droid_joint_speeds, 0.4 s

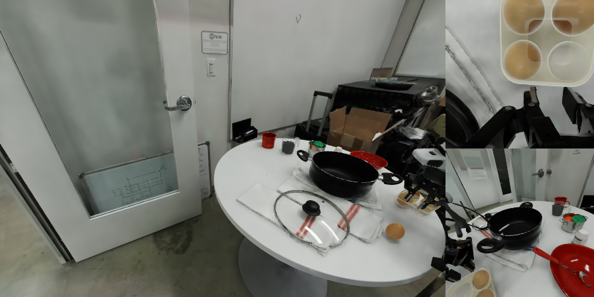R joints -24 35 1 -160 -3 200 -100, 320 -125 56, 10 -3 -99, -98 19 -10, 30. Camera 338 711 516, 72 -52 -46, -58 -81 1

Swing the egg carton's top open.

[-0.16, -0.01, -0.01, 0.05, -0.09, -0.06, -0.01, 0.65]
